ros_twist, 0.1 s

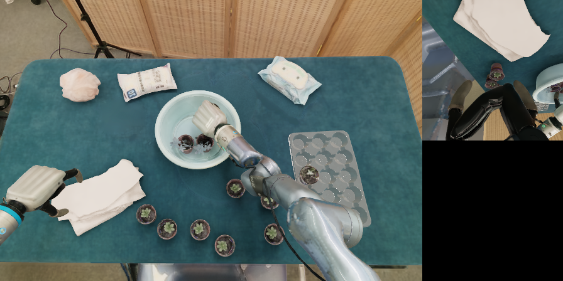R 581 -39 54, 6 -6 -100, 70 72 0, 62, tips -21 88 127, -36 139 144, -29 81 87, -42 78 75, -55 82 61. L 359 327 177, -18 -49 -85, 94 -33 0, 68, tips 33 80 127, 49 138 137, 46 76 89, 53 76 66, 69 76 56. Camera 209 -26 859, 37 0 -93, -6 -100 -2

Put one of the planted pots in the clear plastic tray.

right_twist: {linear: {x: 0.007, y: 0.003, z: 0.018}, angular: {x: 0.03, y: 0.00, z: -0.02}}
right_gripper: {position: 0.070}
right_thumb: {thumb_x: 0.000, thumb_y: 0.000, thumb_z: 0.000}
right_index: {index_x: 0.000, index_y: 0.000, index_z: 0.000}
right_middle: {middle_x: 0.000, middle_y: 0.000, middle_z: 0.000}
right_ring: {ring_x: 0.000, ring_y: 0.000, ring_z: 0.000}
right_little: {little_x: 0.000, little_y: 0.000, little_z: 0.000}
left_twist: {linear: {x: 0.000, y: 0.000, z: 0.000}, angular: {x: 0.00, y: 0.00, z: 0.00}}
left_gripper: {position: 0.074}
left_thumb: {thumb_x: 0.000, thumb_y: 0.000, thumb_z: 0.000}
left_index: {index_x: 0.000, index_y: 0.000, index_z: 0.000}
left_middle: {middle_x: 0.000, middle_y: 0.000, middle_z: 0.000}
left_ring: {ring_x: 0.000, ring_y: 0.000, ring_z: 0.000}
left_little: {little_x: 0.000, little_y: 0.000, little_z: 0.000}
